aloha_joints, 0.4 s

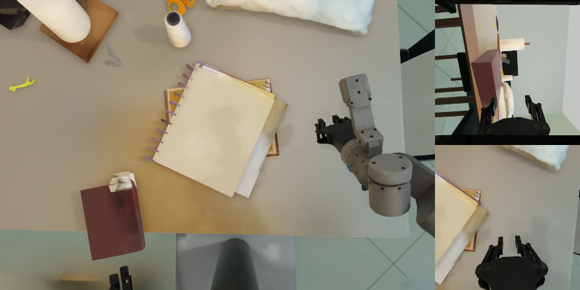R joints 43 66 -68 -121 106 34 -51, 414 -207 111, 52 11 -85, 22 -98 0, 25. L joints 75 8 8 -95 -108 -12 -72, 74 259 74, 98 19 -1, 1 0 100, 60. Camera 295 -4 861, 9 5 -99, 0 -100 -5
[1.306, 0.131, 0.144, -1.661, -1.877, -0.210, -1.265, 0.83, 0.752, 1.149, -1.188, -2.110, 1.852, 0.593, -0.894, 0.35]

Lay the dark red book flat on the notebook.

[1.283, 0.119, 0.132, -1.625, -1.897, -0.198, -1.295, 0.83, 0.752, 1.149, -1.188, -2.110, 1.852, 0.593, -0.894, 0.36]
